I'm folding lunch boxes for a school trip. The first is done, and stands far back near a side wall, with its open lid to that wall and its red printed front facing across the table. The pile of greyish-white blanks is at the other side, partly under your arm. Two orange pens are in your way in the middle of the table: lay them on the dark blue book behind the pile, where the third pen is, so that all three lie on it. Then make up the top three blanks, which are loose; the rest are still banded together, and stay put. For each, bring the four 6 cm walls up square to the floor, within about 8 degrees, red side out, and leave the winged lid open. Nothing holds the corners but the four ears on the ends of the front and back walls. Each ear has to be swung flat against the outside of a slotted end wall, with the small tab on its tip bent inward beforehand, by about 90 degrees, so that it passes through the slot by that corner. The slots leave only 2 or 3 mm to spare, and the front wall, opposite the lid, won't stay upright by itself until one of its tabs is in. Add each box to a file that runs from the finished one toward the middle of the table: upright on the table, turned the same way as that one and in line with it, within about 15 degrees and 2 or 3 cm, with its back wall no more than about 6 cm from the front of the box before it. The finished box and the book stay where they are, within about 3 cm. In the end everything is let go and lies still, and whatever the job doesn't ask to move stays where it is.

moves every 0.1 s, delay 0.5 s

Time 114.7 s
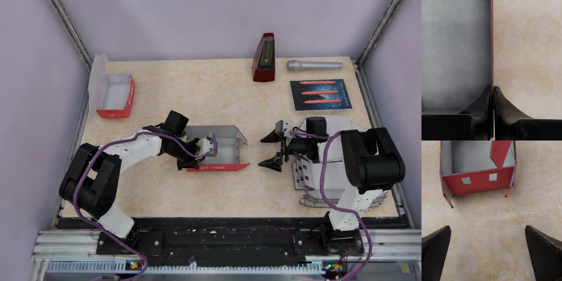C561 R534732367404524516517502598088 L481733355563578497497498400002

R491493505504496503500
R493491505505496503500
R493490505505496503500
R493490505504496503500
R493490505504496503500
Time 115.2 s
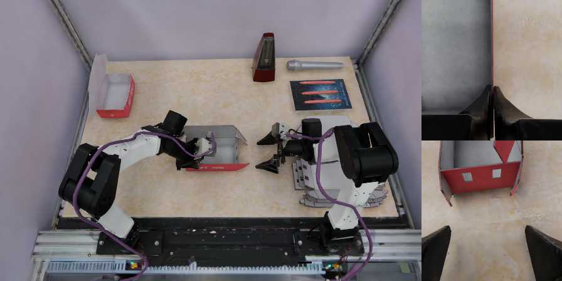C561 R532735366404523514515502599088 L481733355563577497497498400002

R494492504504497502500
R497495501502498501500
hold
hold
hold
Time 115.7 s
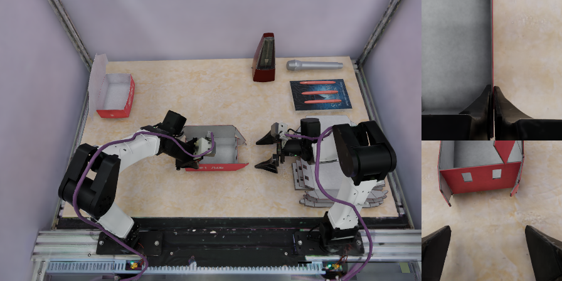C561 R531735367403522513513501599088 L480733355564577497497498400002

hold
hold
hold
hold
hold
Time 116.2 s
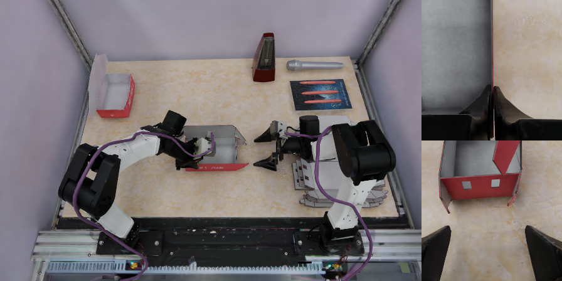C561 R529733368403520511511499599088 L480733355564577497497498400002

hold
hold
R494499499501499500500
R489498496501498500500
R485498495501497500500
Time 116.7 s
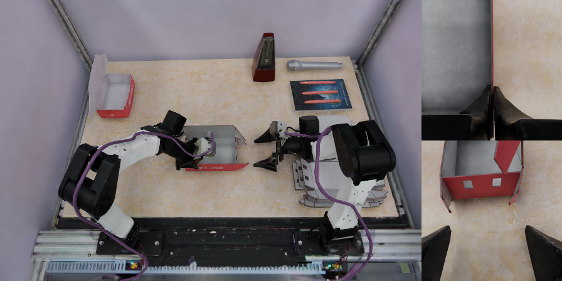C561 R529734367403520510511500599088 L480733355564577497497498400002

R486499497501497500500
R490500499500498500500
R491501502500499499500
R491501503499499499500
R493503502
R494505501498499499500
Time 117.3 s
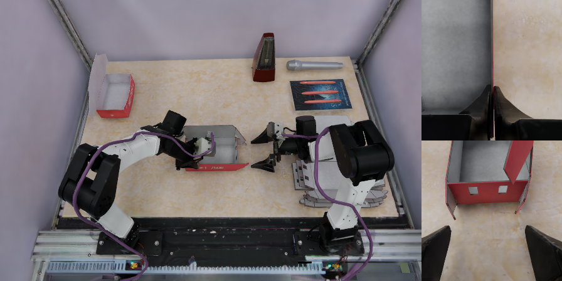C561 R527733366402520507507499600088 L480733355564577497497498400002

R494507499497499499500
R495507499496500499500
R496507498497500499500
R498506499497501499500
R499506500497501499500
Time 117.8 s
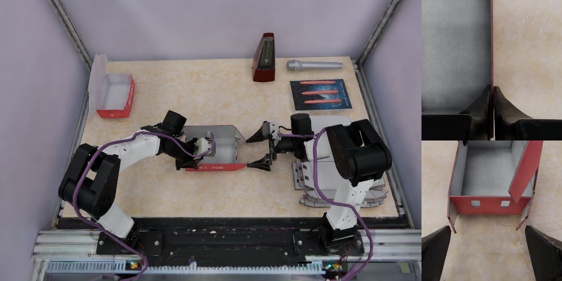C561 R523731366402519503503496600088 L480733355564577497497498400002

R499506500497501499500
R499506500497501499500
R499505500
R500503501
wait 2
R500501503500501499460
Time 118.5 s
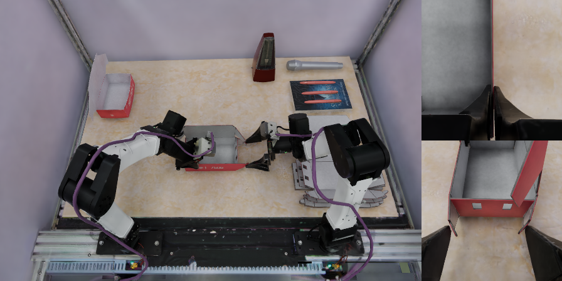C561 R521732365402519502501497600088 L480733355563577497497498400002

R500501506500501499460
R500501506501501499471
R501499508 L501500497
R502499506 L501500497
R502499506 L501500497
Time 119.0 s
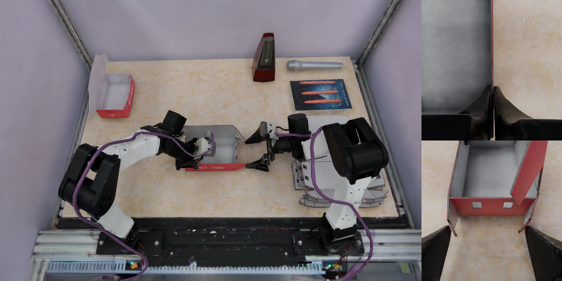C561 R521733365402519502502499600084 L480733355563577497497498400002

R502499506 L501500497
R502499506 L501500497
R502499506 L501500497
R502499505 L501500497
R501499504 L501500497
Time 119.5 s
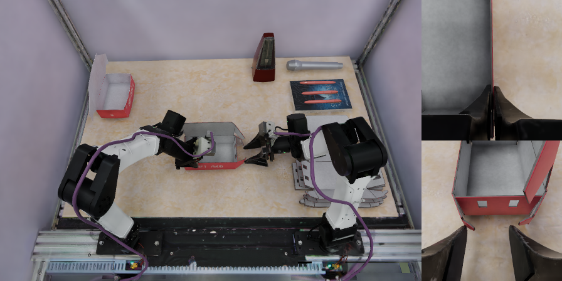C561 R521733365402520501501501600049 L480733356563577498498500400002

L501500497
L501500497
L501500497
L501500497
L500500498
R500499498
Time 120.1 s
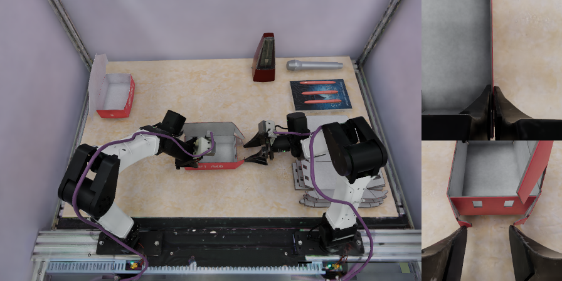C561 R521733367402521503502499600049 L480733356563577498498500400002

R500499498
R500500498 L501500498
R500500498 L501500498
R500500498 L500500498
R500500498
R500500497
R499500500
R498500503
R497500504
R496500505
R495500506
R495500506
R495499505
R496499504
R496499503
R496500503
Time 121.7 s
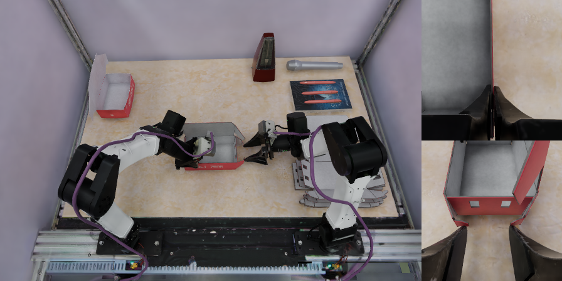C561 R521733367402521503502498600049 L480733356563577498497500400002

R496500503
R497500503
R498500502
hold
hold
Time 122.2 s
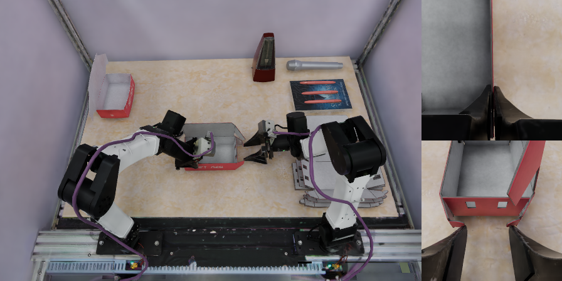C561 R520733368402520503503497600049 L480733356563577497497499400002

hold
hold
hold
hold
R498501501
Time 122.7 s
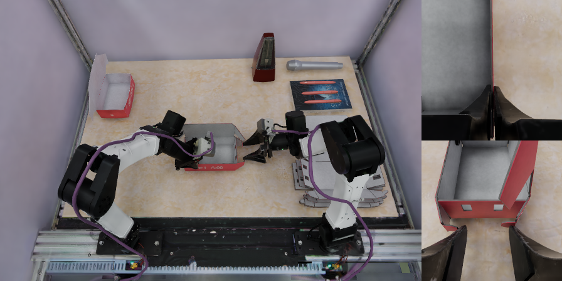C561 R520733369402520503502498600049 L480733355563577497497498400002

R497501501
R497501501
R497500501
hold
hold
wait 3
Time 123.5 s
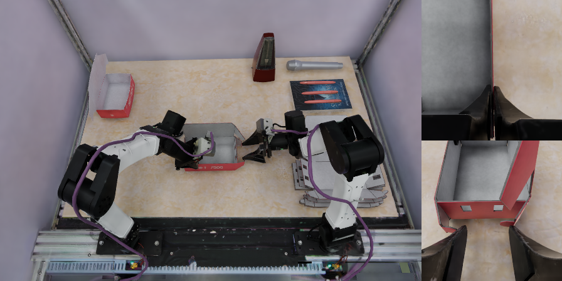C561 R519733369402520503503499600049 L480733355563577497497498400002

hold
hold
R499499501
R498499501
R498499501
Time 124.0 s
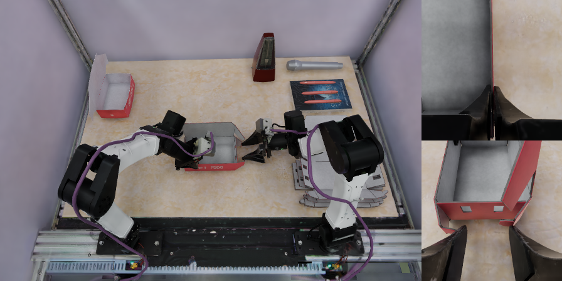C561 R519733369402521503503499600049 L480733355563577497497498400002

R498499500
hold
hold
hold
hold
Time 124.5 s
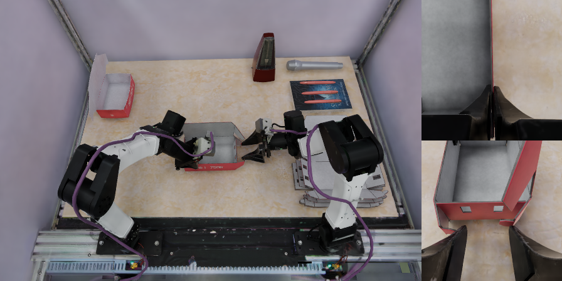C561 R519733369402521503503499600049 L480733355563577497498498400002

R499499500
R498499500
R498499500
R498499500
hold
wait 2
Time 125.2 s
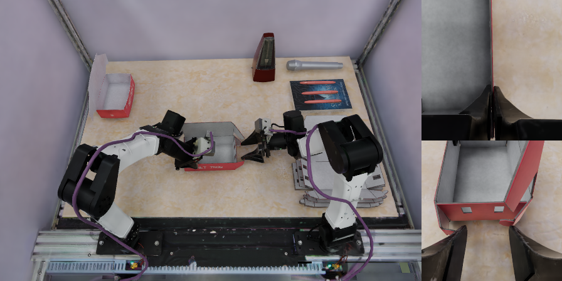C561 R518733369402521503503499600049 L480733355563577497498498400002

hold
hold
hold
R501500501499500500486
R501500501499500500486
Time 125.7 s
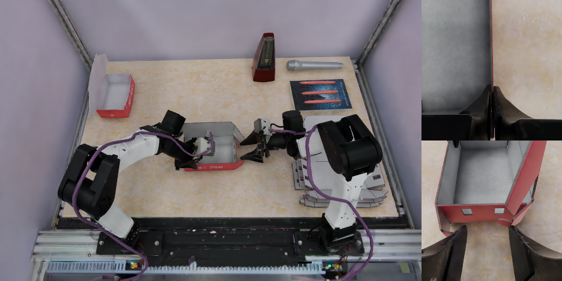C561 R517733369402520503502498600049 L480733355563577497498498400002

R501501500499500500490
R501502497
R501502497
R501502497
R501502497
R505502497
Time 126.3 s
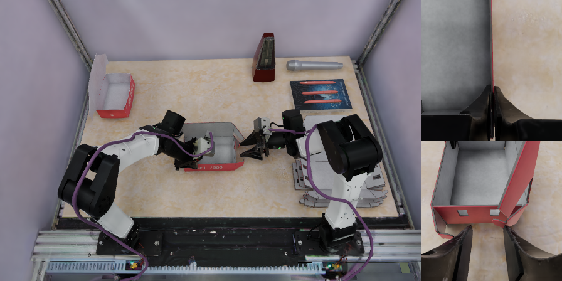C561 R517733370402520503503497600036 L479733355563577497498498400002

R508502498
R511502498
R512502497
R513500498
R512498499
R509497498
R506495499
R503494500502498502500
R502493501502499502500
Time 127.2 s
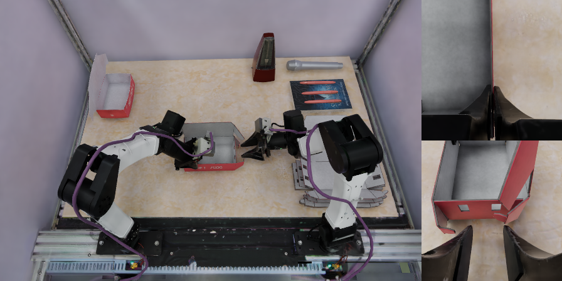C561 R519734370402521503503499600036 L479733355563577497498498400002

R502493501502499502500
R503493501
R502493501
R502494501
R500495501
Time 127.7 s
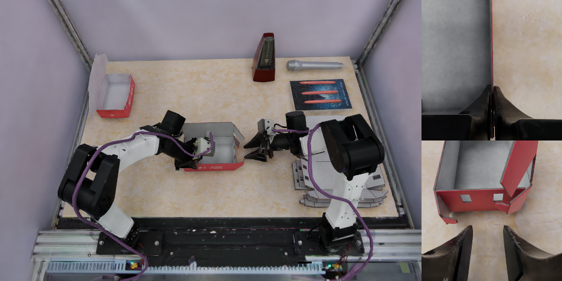C561 R521735369402522503503501600036 L480733355563577497498498400002

R500495501
R500496501
R500496501
hold
hold
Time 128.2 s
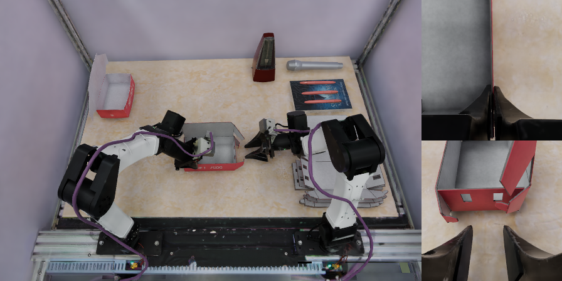C561 R522734369402520502502501600036 L480733355563577497498498400002

hold
hold
R502502500500503500471
R504503500500506500471
R504504492500506500480
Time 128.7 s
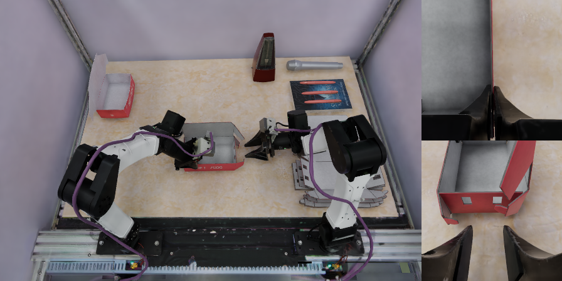C561 R522733369402520502502499600036 L480733355563577497498498400002

R504505484499505499500
R502503483500503498500
R501502486500503498500
R501504489500503498500
R501507489499503498500
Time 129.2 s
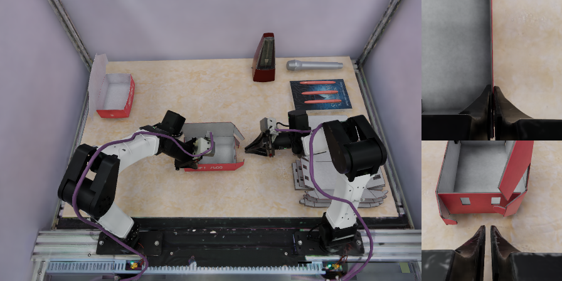C561 R522733369402519503503498600005 L480733355563577497497498400002

R501508489498503498500
R500507490499502498500
R497506493499501497500
R493505496
R493506497
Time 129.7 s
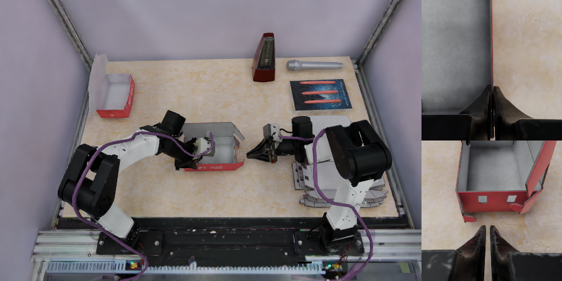C561 R523732364402518504504498600004 L480733355563577497497498400002

R495507498498501497500
R498506500499502497500
R499506501499502498500
R499506501499502498500
R499506501499502498500
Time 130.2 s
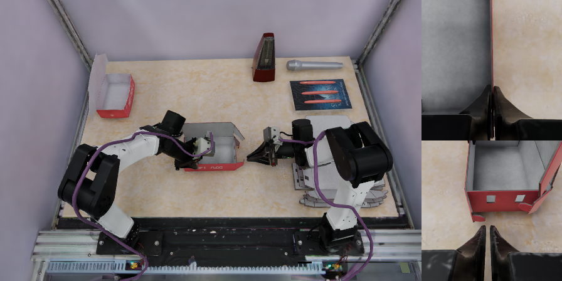C561 R523732361402518503503498600004 L480733355563577497497498400002

R499506501499502498500
R499505500
R500505500
R500504499
R501504498
R500504497
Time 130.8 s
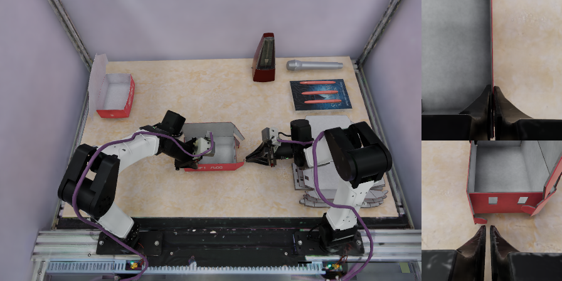C561 R522733361402519503503498600004 L480733355563577497497498400002

R501504497
R500504497
R501502497
R500501498
hold
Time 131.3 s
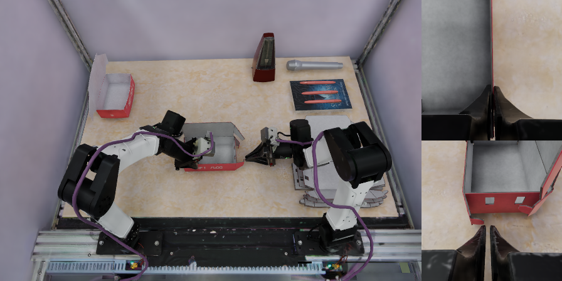C561 R522733362402520505504497600004 L480733355563577497497498400002

hold
hold
R498500498
R495500497500499500500
R494499498500498500500
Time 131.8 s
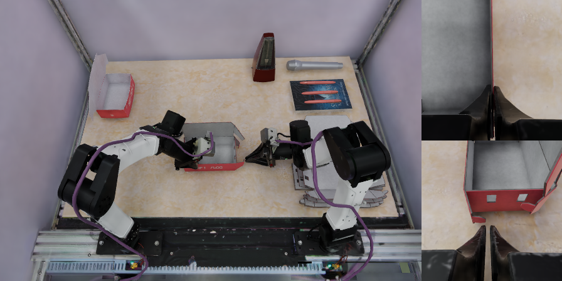C561 R522734361402520505504498600004 L480733355563577497497498400002

R494499500
R496499502
R497499503
R498499504
R499498505
R499498504
R499498504
R499498505
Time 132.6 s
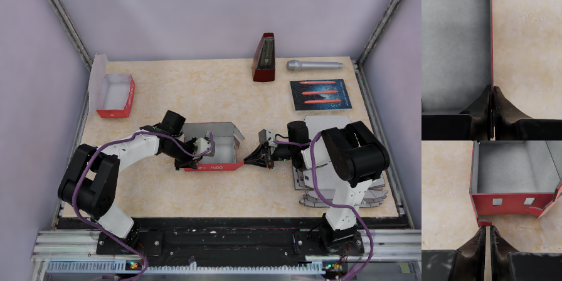C561 R520734359402520502502500600004 L480733355563577497497498400002

R499498504
R499498504
R499498504
R499498503
R499499502
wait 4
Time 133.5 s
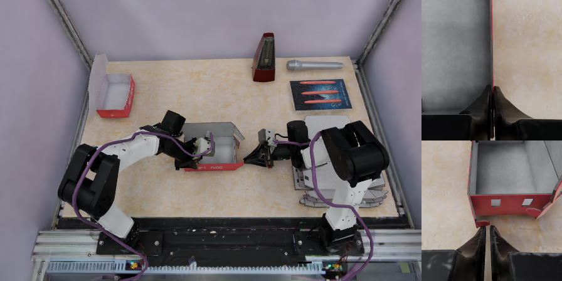C561 R520734360402520503503499600004 L480733355563577497497498400002

hold
R499500499500499500500
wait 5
R501501501
R502500502499500500500
R506501504500502500500
R510500504500503500500
R512501503500504500500
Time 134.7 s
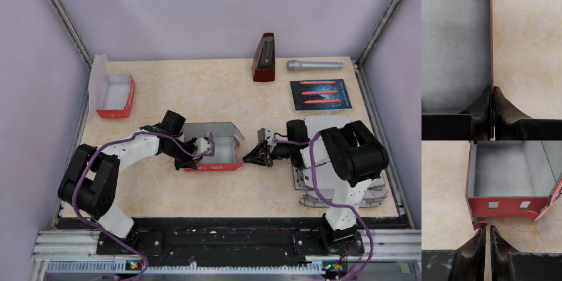C561 R519734361402520503502498600004 L480733355563577497497498400002

R510501505500503500500
R508500506
R506500507500502500500
R505500509
R505500509
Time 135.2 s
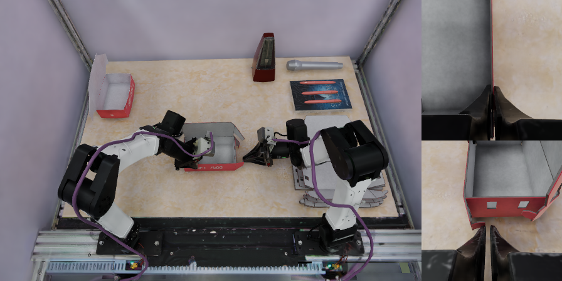C561 R520734361402520503503499600004 L480733355563577497497498400002

R504501506
R504500504
R504500502
R504500502
R504500502
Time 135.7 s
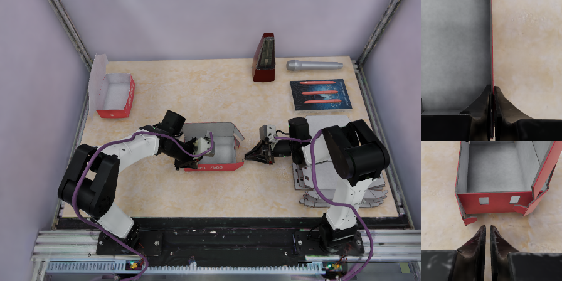C561 R521734364402520505505499600004 L480733355563577497497498400002

R504500502
R503500502
R502500501
hold
hold
hold
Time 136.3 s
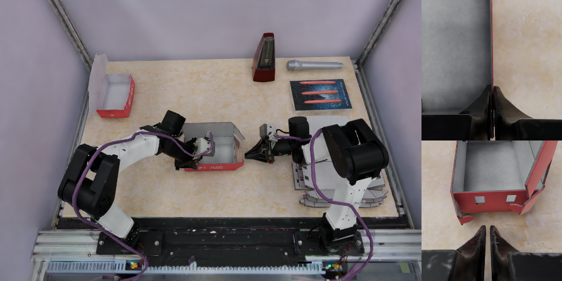C561 R521734365402521505505499600004 L480733355563577497497498400002

R497499505
R495499510
R494499513
R494499510
R495500506
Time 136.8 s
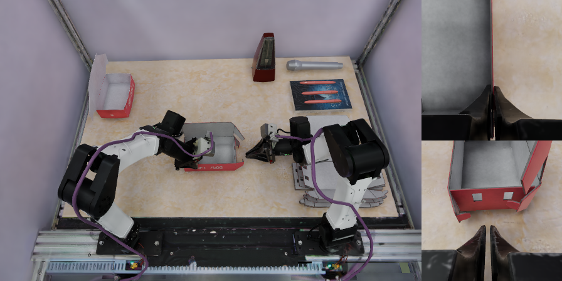C561 R522734365402521507506499600004 L480733355563577497497498400002

R494500503498498500500
R492500503498498500500
R492500501498498500500
R491500497498497500500
R490500494498496500500
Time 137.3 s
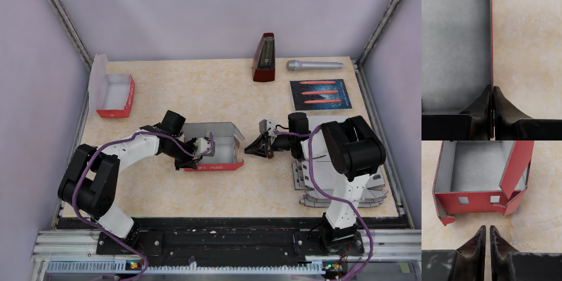C561 R521734370402520507506497600004 L480733355563577497497498400002

R491500494498497500500
R493500495
R495500495
R496500496
R496500496
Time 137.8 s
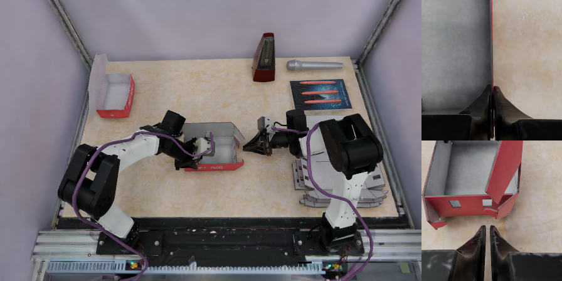C561 R520734372402520506506497600004 L480733355563577497497498400002

R496500496
R496500496
R498500497
hold
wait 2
R497500499500499500500
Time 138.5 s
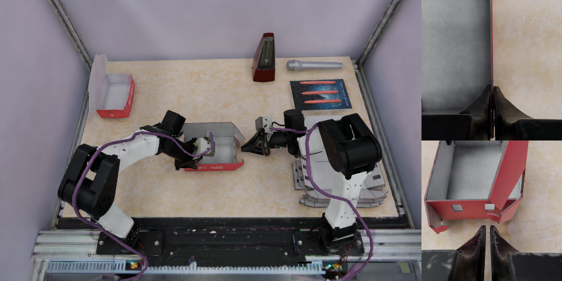C561 R519734371402520504504498600004 L480733355563577497497498400002

R494500499499498500500
R492500499499497500500
R492499501
R494499503
R496499502
R498499502
R499498501
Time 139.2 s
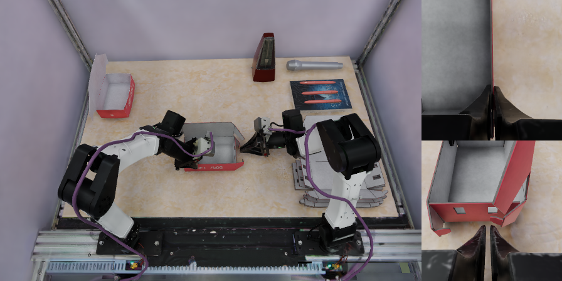C561 R517734371402520503502499600004 L480733355563577497497498400002

R499498502
R499498502
R499498502
R499498502
R499498501
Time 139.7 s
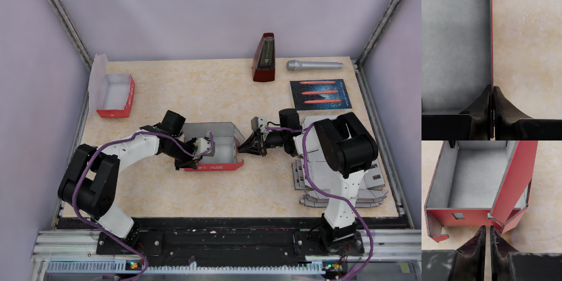C561 R515734371402521501501499600004 L480733355563577497497498400002

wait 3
R501502495
R502503491
R502504490
R499505488501499500500
R497504490501498500500
R495504490501497500500
R497505492
R497505493
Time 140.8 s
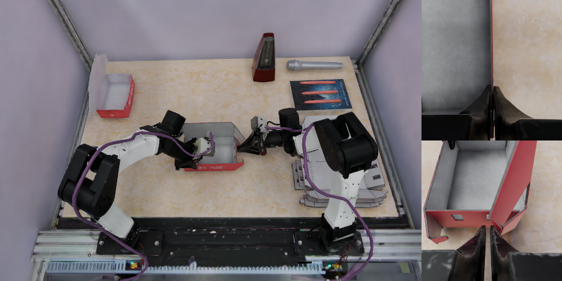C561 R515734371402520501500499600004 L480733355563577497497498400002

R496505495500498500500
R495504496
R495504497500498500500
R496502498
R496501499
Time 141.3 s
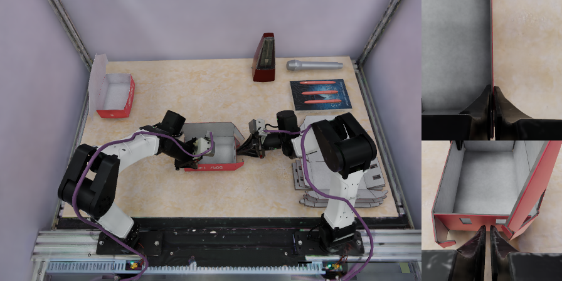C561 R514734368402520498498499600004 L480733355563577497497498400002

R496500498
R496500498
R497500498
R497500498
R497500498
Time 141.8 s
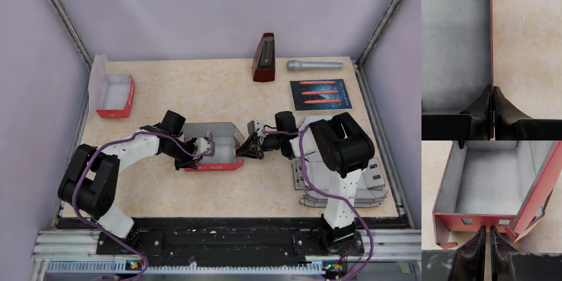C561 R513735368402520497497500600004 L480733355563578497498498400002

R498500499
hold
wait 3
R508500499500502500500
R514500499500504500500
R517500498500505500500
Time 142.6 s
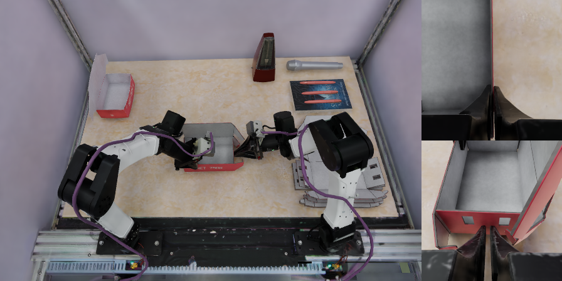C561 R512735367402520496496499600004 L479733355563578497498497400002

R520500498500506500500
R520497500501506500500
R519494502502506500500
R518492502502506501500
R517490502503506501500
R517491501502506501500
R517491501502505500500
R514491502501505500500
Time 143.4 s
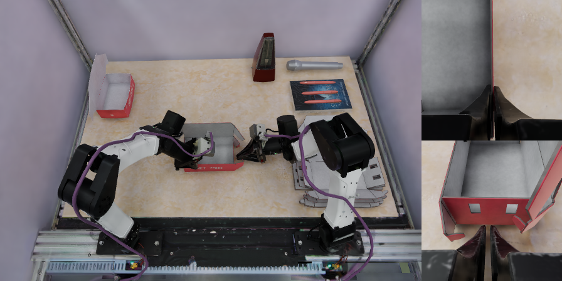C561 R515738365402521498498501600004 L479733355563578497498498400002

R511492502501504500500
R509494500500503500500
R509496500
R508495500
R508496500
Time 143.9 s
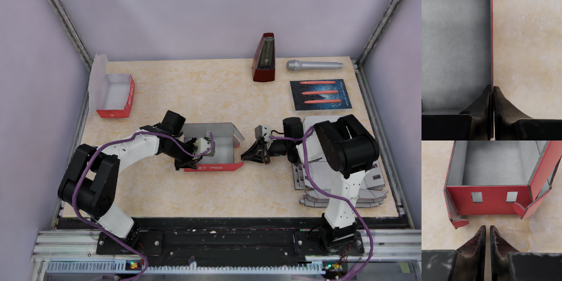C561 R518737365402520502502500600004 L479733355563578497498498400002

R507496501
R505497501
R502499501
hold
R500502498
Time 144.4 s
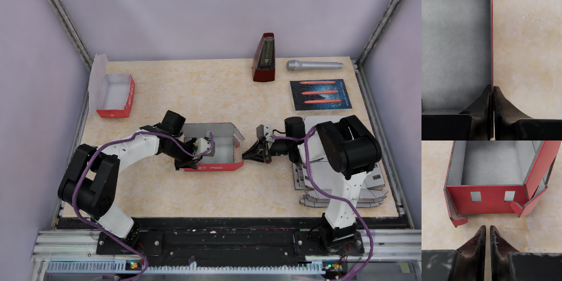C561 R519736365402520503503499600004 L479733355563578497498498400002

R500502498
hold
hold
hold
hold
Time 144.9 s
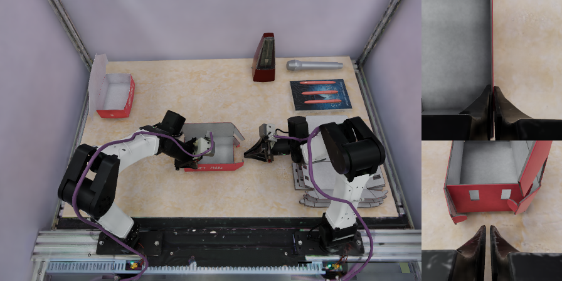C561 R521735366402520505505498600004 L479733355563578497498498400002

R501501500500501500540
R501502500500502500540
R502502500500502500540
R501501503501502500540
R501500505502502500540
R500500505502502500527
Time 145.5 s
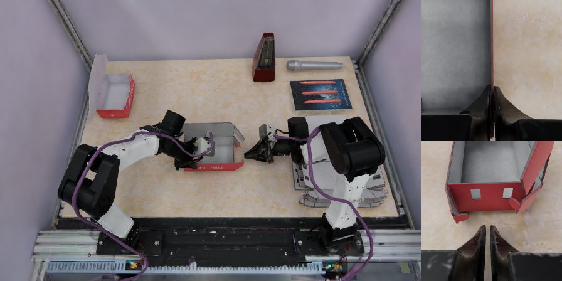C561 R521735365402520505505499600004 L479733355563578497498498400002

R500501504502501500507
R499501504
R497502504
R494502504501499499500
R492503503
